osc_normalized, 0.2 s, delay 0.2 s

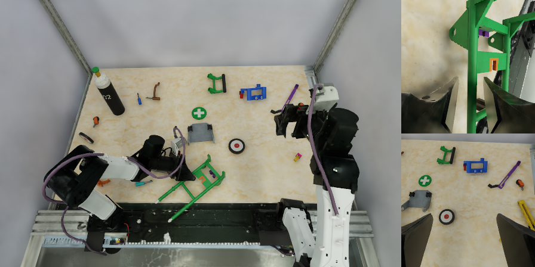R 249 -292 328, 93 18 -32, 15 -98 -11, 88. L 169 27 36, 7 -89 -46, -58 -41 70, 35. Camera -158 -46 946, 49 4 -87, 1 -100 -4

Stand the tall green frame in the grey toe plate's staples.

[0.000, 0.000, 0.000, 0.000, 0.000, 0.000, -1.00, 0.000, -0.002, 0.015, -0.004, -0.001, -0.004, 1.00]
